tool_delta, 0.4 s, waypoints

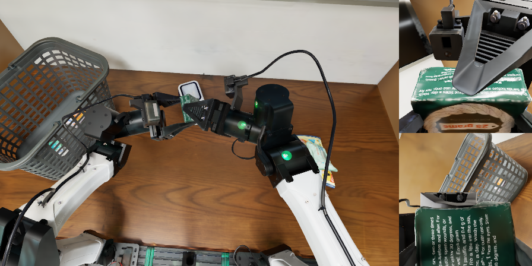R -8 457 304, -86 22 46, 40 85 35, 59. L -22 463 307, 98 -17 13, 18 33 -93, 56. Camera 847, 1 88 48, 100 -1 0

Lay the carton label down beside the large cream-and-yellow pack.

R500500499497497500490 L499501501502504496536
